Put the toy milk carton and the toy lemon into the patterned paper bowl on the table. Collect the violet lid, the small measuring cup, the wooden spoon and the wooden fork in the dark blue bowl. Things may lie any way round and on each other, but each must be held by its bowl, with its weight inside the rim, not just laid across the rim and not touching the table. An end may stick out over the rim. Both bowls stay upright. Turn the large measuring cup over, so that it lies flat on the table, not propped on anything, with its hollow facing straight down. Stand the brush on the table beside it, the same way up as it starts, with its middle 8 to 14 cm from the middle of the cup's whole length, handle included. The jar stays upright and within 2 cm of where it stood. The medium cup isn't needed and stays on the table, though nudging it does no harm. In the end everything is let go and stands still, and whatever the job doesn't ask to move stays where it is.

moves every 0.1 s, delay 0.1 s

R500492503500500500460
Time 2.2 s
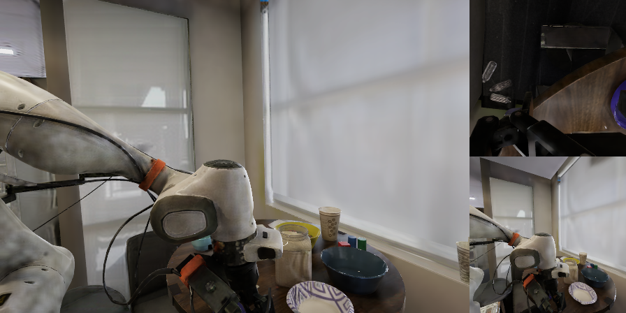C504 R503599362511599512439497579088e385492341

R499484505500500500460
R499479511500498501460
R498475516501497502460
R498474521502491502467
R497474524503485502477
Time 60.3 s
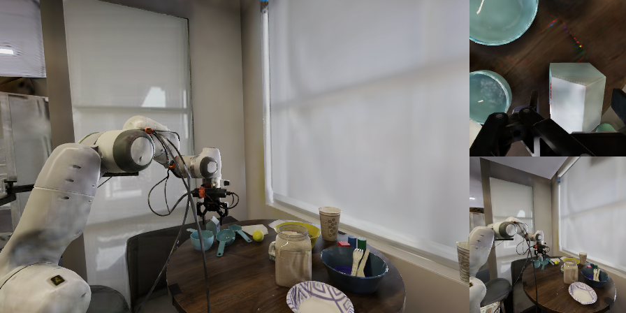C504 R472597505499600498401500516067e420506400

R499501498502500499460
R498499497501500500460
R498498497501500500460
R498498497500500500460
R499498498500500500460
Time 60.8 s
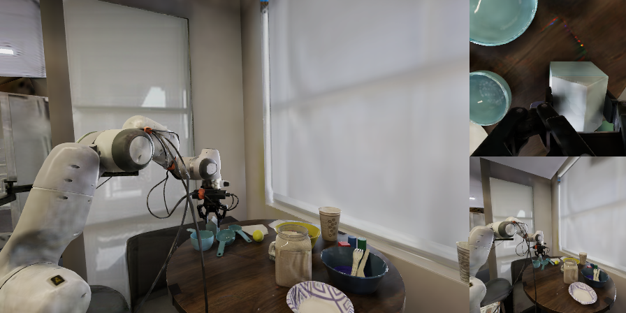C504 R471598504500600500401500516051e420505399

hold
hold
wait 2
R501489501
R501479500
R503468497
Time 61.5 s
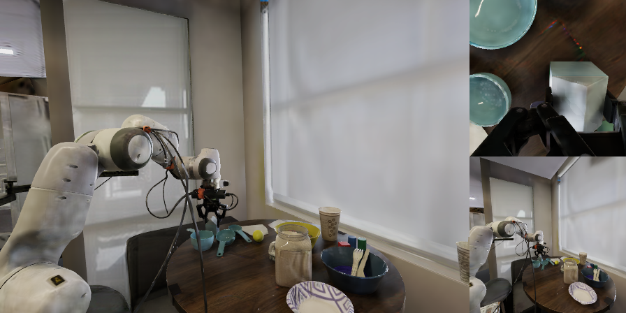C504 R471596504500600500401500516051e419504398

R504460492
R506458485498499501490
R508460480498498501490
R507473484498498501490
R504485490498497502490
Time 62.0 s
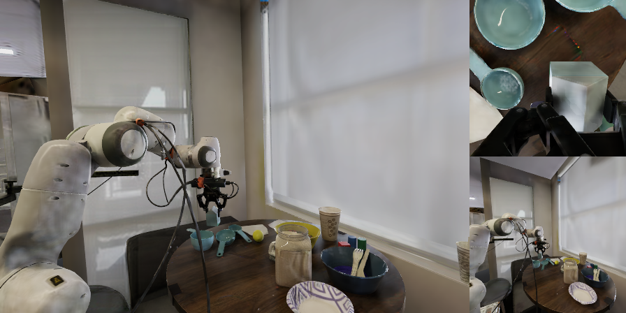C504 R473584501501600501402501517051e418501394

R502495495498497502490
R500500497497496502490
R500501498498496502490
R500501499498496502490
R501501500498497501490
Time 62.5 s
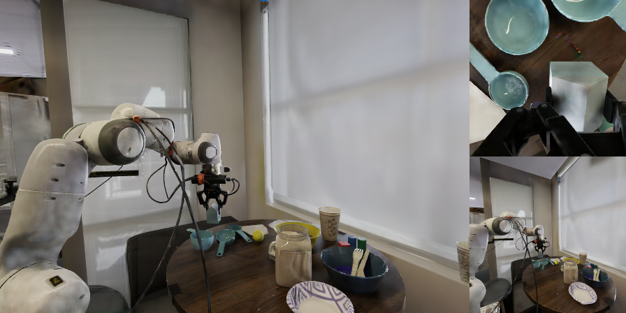C504 R473581499501600501401501517051e418500392

R502500502
R502500503
R502501504
R502501503
R501501502
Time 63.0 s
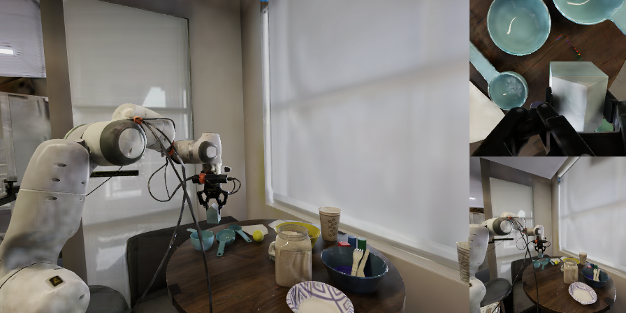C504 R474581499500600499401500514051e418501393

hold
hold
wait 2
R503493489
R507487479
R512482467
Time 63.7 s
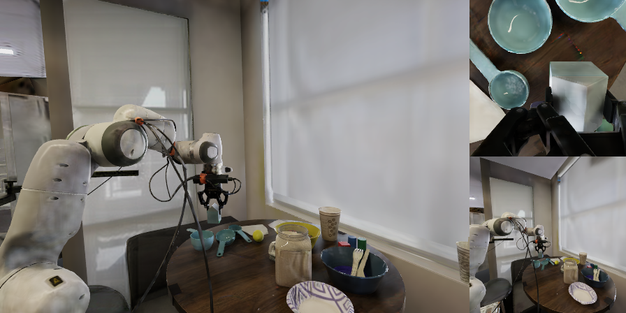C504 R474581498500600499401500514051e419501393

R513479457
R512481451501499500490
R509485447
R506488446502497500490
R504491445502496500490
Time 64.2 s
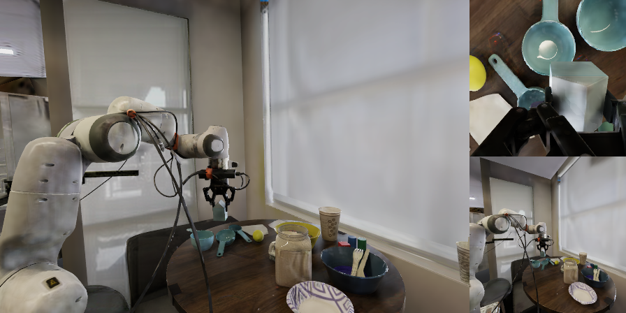C504 R482574486500600499401500514051e418497386

R504492446503495500490
R504493446504495500490
R504495448504494499490
R504496449505494499490
R505497451505493499490
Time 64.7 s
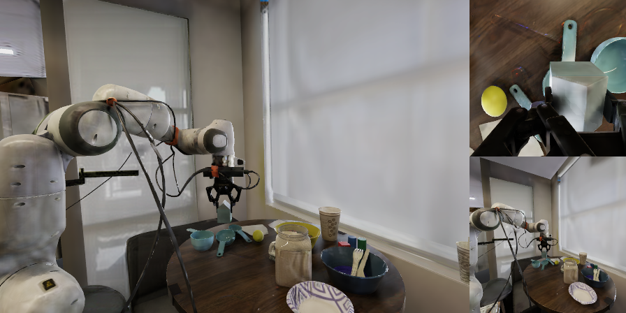C504 R488570466499600499400499507051e414493373

R505498451505493498490
R506498452505493498490
R506499452505493498490
R507500452505493498490
R508500452505493498490
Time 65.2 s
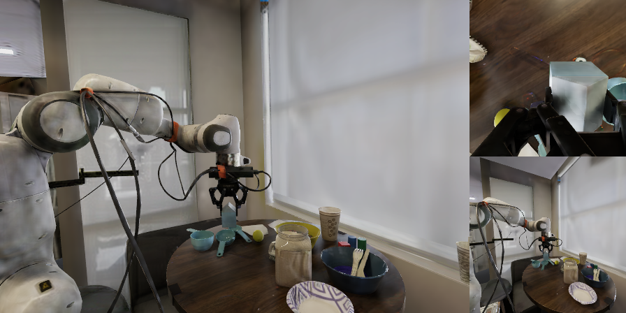C504 R493568451499600501400499500051e410491364

R508501452504493497490
R509502453504492497490
R509503453503492497490
R510504454503492497490
R511505454502493497490
